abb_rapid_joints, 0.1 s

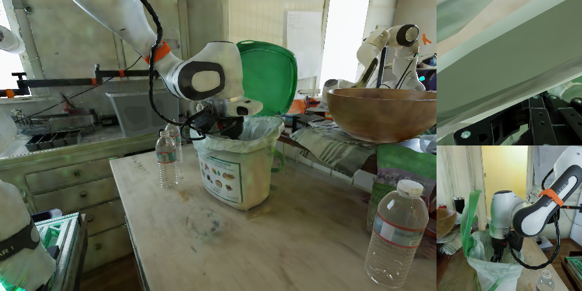R joints -2 7 4 -129 -1 143 16, 562 12 88, 10 0 -100, 24 97 2, 3. Camera 290 -511 369, 36 87 -33, 92 -39 -3
MoveAbsJ [-2.2,6.9,3.6,-129.0,-1.2,142.6,15.9], vmax, fine, tool0;
g_MoveTo 2.8;

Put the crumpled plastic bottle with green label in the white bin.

MoveAbsJ [-2.3,7.0,3.6,-128.9,-1.0,142.3,15.7], vmax, fine, tool0;
